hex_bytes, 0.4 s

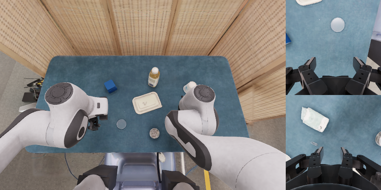R 215 732 169, 3 100 3, -83 4 -55, 37. L -220 643 127, -1 100 0, 10 1 -100, 76. Camera 852, 0 94 35, 100 0 0

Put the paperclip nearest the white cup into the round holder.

77D5C3A068047FFB748F2AC0856C2780A80F8E81B2
